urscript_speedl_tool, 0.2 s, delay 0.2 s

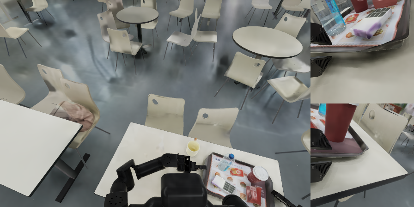R 744 1141 221, -36 52 78, 60 77 -24, 24. L 328 1142 384, 80 58 14, -60 77 23, 24. Camera 1170, -1 75 66, 100 1 0

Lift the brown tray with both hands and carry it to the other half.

speedl(in_tool([0.003, -0.003, 0.001, 0.00, 0.00, 0.00]), a=5) # right
rq_move(198) # right
speedl(in_tool([-0.002, 0.003, -0.001, -0.01, 0.00, 0.01]), a=5) # left
rq_move(198) # left
